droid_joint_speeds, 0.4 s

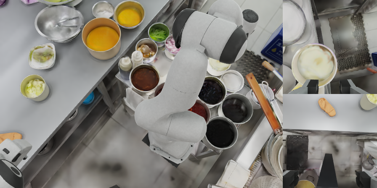R joints 1 -39 0 -159 -1 120 44, -326 -233 357, 0 1 -100, -4 100 1, 78. L joints -69 30 -19 -127 19 155 -47, 2 780 113, 2 3 -100, 19 98 3, 26. Camera 31 27 1306, -18 23 -96, 78 62 0

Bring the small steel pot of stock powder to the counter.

[0.00, 0.00, 0.00, 0.00, 0.00, 0.00, 0.00, 0.00, -0.07, 0.09, 0.03, 0.11, 0.03, -0.02, -0.04, 0.66]
